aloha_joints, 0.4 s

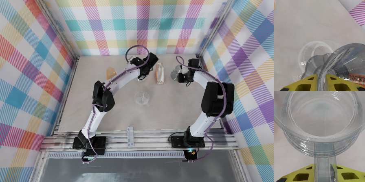R joints -5 103 69 -27 -7 -6, 432 -325 85, 48 8 -88, 6 -100 -6, 14. L joints -45 134 132 -62 -37 -87, 453 -5 184, 67 19 -72, 62 -68 39, 7. Camera -108 0 854, 50 1 -87, -1 -100 -1
[-0.794, 2.332, 2.299, -1.091, -0.652, -1.511, 0.08, -0.092, 1.803, 1.204, -0.470, -0.127, -0.103, 0.15]

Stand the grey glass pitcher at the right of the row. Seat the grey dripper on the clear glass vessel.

[-0.794, 2.337, 2.307, -1.095, -0.656, -1.511, 0.00, -0.082, 1.853, 1.194, -0.370, -0.060, -0.062, 0.00]
